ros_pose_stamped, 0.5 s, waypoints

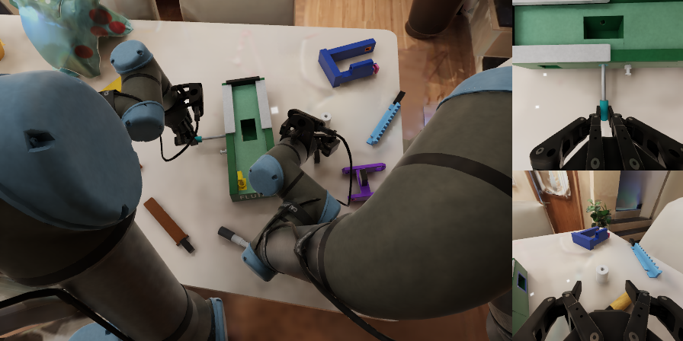R 602 -20 38, 80 -36 -48, -41 -91 0, 86. L 527 322 36, 4 -15 -99, -97 -26 0, 17. Camera 84 12 758, 45 15 -88, 16 -98 -8
right_pose: {position: {x: 0.6020, y: -0.0203, z: 0.0375}, orientation: {x: 0.842, y: -0.179, z: 0.498, w: 0.106}}
right_gripper: {position: 0.0858}
left_pose: {position: {x: 0.5274, y: 0.3220, z: 0.0358}, orientation: {x: 0.791, y: -0.607, z: 0.063, w: 0.049}}
left_gripper: {position: 0.0168}

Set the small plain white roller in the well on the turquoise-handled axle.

right_pose: {position: {x: 0.6330, y: -0.0339, z: 0.0201}, orientation: {x: 0.842, y: -0.179, z: 0.498, w: 0.106}}
right_gripper: {position: 0.0462}
left_pose: {position: {x: 0.5273, y: 0.3220, z: 0.0357}, orientation: {x: 0.790, y: -0.607, z: 0.062, w: 0.049}}
left_gripper: {position: 0.0000}
